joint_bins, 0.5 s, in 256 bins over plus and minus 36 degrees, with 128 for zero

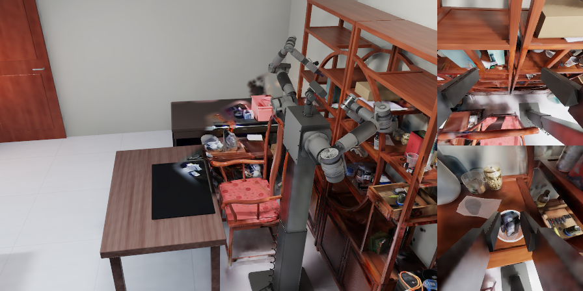R joints 21 110 6 -79 56 107 99, 485 7 313, 80 -13 -59, -16 -99 0, 23. L joints -99 20 18 -111 64 -107 136, 259 489 551, 78 -4 -62, -2 -100 3, 80. Camera -816 -1905 1428, 13 86 -50, 99 -15 0

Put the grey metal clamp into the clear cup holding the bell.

116 125 133 141 129 124 117 39 128 128 128 128 128 128 128 255
